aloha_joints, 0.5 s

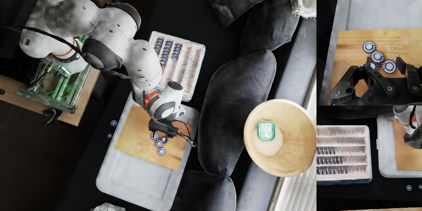R joints 1 50 -14 -115 -71 153 -31, 517 -199 -115, 1 -59 -81, -100 -1 -1, 60. Camera 553 -318 1200, -7 20 -98, 94 34 0
[0.012, 0.871, -0.237, -1.999, -1.245, 2.669, -0.532, 0.69]

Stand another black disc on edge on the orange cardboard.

[-0.019, 1.030, -0.259, -1.850, -1.252, 2.697, -0.527, 0.69]
